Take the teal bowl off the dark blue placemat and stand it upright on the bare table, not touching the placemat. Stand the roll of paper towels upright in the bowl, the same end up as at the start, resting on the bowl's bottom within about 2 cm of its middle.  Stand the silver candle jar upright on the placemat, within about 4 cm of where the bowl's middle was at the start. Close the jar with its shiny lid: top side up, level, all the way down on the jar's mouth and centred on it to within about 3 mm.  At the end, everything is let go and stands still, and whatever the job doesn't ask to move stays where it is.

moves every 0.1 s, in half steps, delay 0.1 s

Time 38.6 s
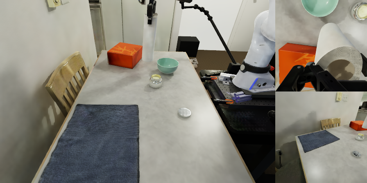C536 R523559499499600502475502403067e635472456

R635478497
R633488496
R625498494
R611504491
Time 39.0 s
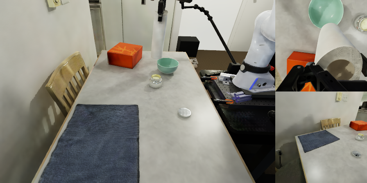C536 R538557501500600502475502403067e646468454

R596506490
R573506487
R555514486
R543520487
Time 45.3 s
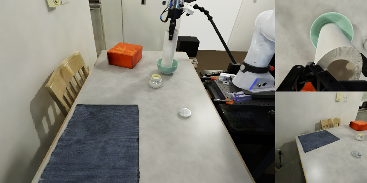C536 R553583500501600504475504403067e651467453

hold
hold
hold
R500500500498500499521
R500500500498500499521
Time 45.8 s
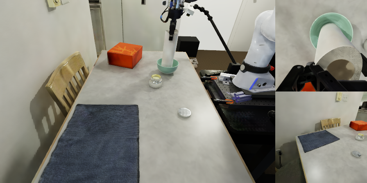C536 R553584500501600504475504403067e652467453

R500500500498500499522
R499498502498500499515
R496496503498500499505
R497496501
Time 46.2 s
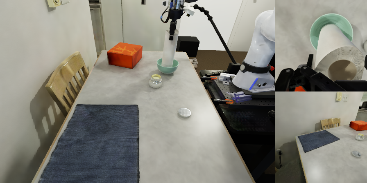C536 R554584500501600503475504403088e652467453

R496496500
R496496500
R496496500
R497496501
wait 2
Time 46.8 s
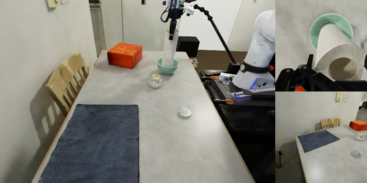C536 R554583500501600503475503403088e652467453

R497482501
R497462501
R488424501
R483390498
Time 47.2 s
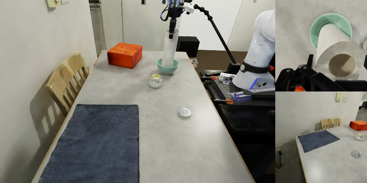C536 R553580500503600503475503403088e652467453

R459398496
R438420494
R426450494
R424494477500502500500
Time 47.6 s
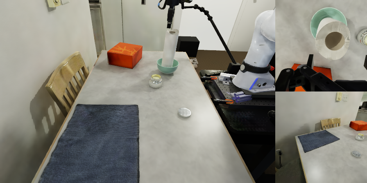C536 R546564499500600502476502403088e652467453

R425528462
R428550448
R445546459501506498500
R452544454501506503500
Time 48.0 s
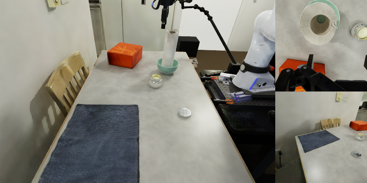C536 R537568492503600501477502403088e645468453

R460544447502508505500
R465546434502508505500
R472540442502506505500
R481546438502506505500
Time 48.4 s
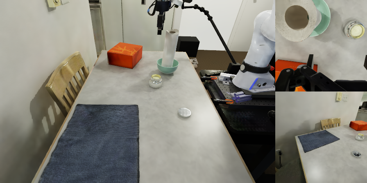C536 R533574483503600500477501403088e641469452

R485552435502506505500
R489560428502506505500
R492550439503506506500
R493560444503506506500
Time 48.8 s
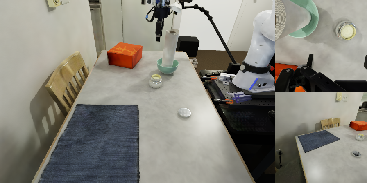C536 R531579475503600500476500403088e639470451

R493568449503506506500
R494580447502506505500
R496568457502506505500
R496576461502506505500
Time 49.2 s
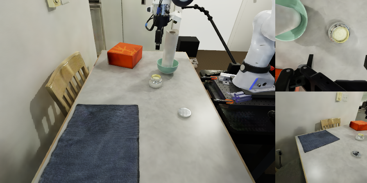C536 R530588466503600500476500403088e636471450

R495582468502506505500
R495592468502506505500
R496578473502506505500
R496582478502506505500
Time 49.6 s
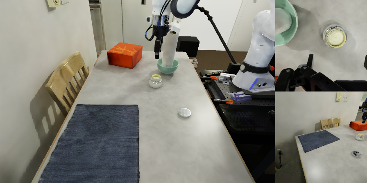C536 R530600461503600499475500403088e629473450

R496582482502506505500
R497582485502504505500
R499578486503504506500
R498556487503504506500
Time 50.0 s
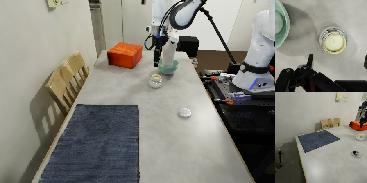C536 R529610459502600499475500403088e624476450

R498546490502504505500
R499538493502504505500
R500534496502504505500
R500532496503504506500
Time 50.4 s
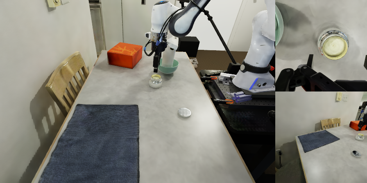C536 R529617458502600499475500403088e619478450

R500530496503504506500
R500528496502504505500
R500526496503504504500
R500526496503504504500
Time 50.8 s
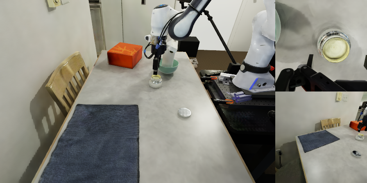C536 R529621458502600499475500403088e617479450

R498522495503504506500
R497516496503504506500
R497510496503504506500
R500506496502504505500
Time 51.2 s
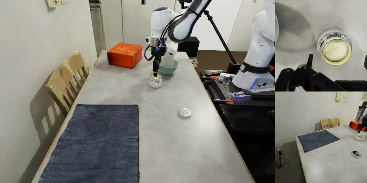C536 R529623458503600499475500403088e616480450

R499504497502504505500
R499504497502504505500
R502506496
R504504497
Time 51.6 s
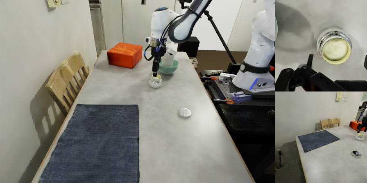C536 R529623458501600499474500404088e616480450

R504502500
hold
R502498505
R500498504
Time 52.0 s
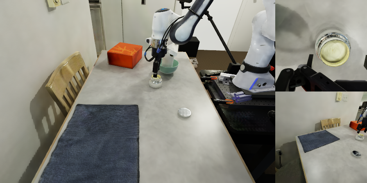C536 R529624457500600499473500404088e616480450

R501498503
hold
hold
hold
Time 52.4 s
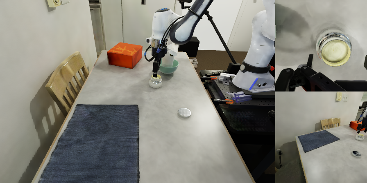C536 R529624457500600500473500404088e616480450

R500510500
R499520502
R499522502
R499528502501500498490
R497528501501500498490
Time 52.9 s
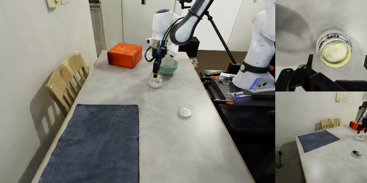C536 R530625457500600500473500404086e615481450

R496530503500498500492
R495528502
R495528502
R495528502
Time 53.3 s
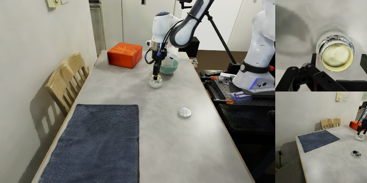C536 R530629457500600500473500404078e613482450

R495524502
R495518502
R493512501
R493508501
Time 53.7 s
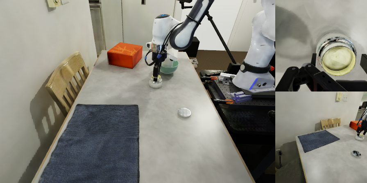C536 R530631457500600500473500404078e612483450

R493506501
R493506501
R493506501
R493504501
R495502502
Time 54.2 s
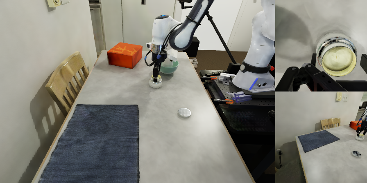C536 R530631458500600500473500404078e611484450

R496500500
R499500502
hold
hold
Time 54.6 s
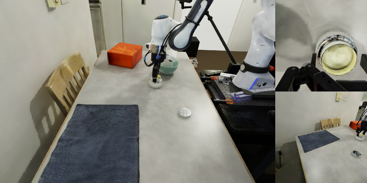C536 R529632458500600500474500404078e611484450

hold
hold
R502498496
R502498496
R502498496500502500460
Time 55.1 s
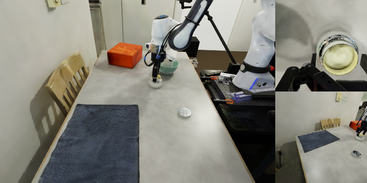C536 R529632458500600500474500404078e611484450

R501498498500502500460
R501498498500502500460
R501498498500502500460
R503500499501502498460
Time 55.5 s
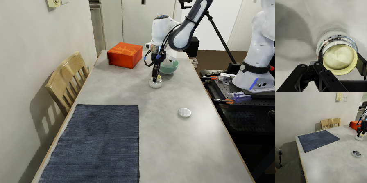C536 R529632458500600500474500403058e611484450

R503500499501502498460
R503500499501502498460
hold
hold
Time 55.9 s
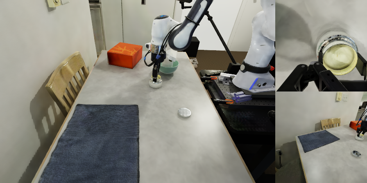C536 R529632458500600500474500404058e611484450

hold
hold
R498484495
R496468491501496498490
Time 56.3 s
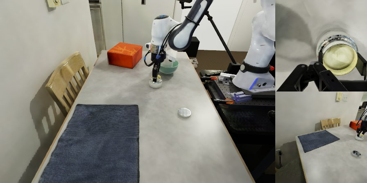C536 R529632458500600500473500404058e611484450

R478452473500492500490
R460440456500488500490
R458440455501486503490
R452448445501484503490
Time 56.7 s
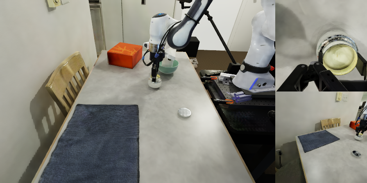C536 R526628453501600499476500403058e611484449

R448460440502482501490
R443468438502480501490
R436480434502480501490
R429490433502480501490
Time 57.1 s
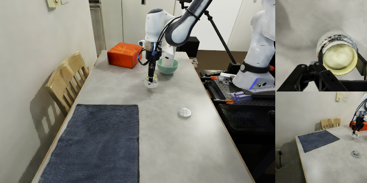C536 R519621442501600499485499401058e611484446

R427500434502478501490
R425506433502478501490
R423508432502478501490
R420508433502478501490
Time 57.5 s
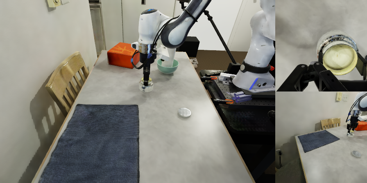C536 R510621430501600499494499400058e606488443

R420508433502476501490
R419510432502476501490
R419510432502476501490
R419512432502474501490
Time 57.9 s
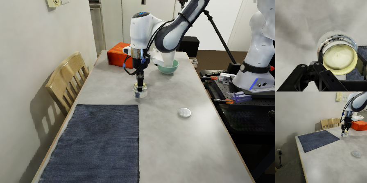C536 R503622420501600500502500400058e601494439

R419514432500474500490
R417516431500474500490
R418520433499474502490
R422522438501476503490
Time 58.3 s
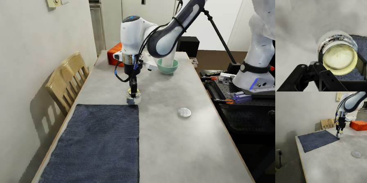C536 R494624409501600500512499401058e595502436

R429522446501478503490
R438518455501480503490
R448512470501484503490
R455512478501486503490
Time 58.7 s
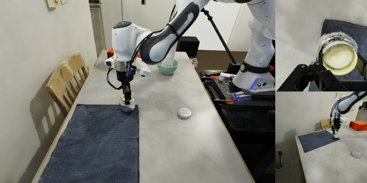C536 R487627400501600500520499402058e590511432

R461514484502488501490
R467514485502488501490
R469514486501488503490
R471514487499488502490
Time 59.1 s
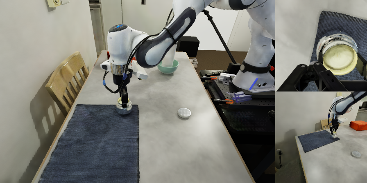C536 R483629397501600500522500403058e588517430

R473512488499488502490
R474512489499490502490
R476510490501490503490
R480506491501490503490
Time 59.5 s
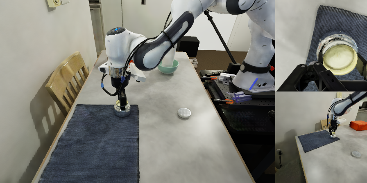C536 R481631396501600500524499403058e587520430

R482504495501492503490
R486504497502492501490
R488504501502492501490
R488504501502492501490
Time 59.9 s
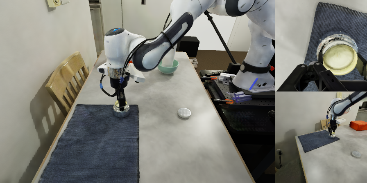C536 R481631395501600500525499403058e586521429

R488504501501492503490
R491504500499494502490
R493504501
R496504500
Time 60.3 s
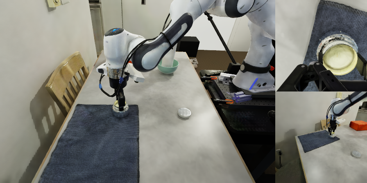C536 R479631395501600500527500404058e586522429

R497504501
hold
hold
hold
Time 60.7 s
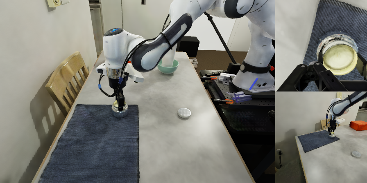C536 R479631395500600500528500404058e586523429

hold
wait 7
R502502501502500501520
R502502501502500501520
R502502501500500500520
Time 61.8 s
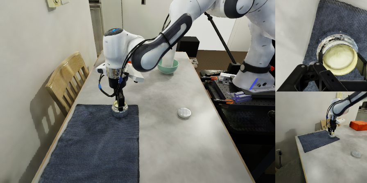C536 R479631395501600500528500404065e586523429

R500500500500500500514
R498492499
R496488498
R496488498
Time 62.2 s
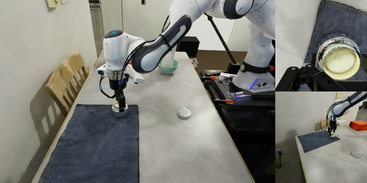C536 R480633395501600500528500404078e585524429

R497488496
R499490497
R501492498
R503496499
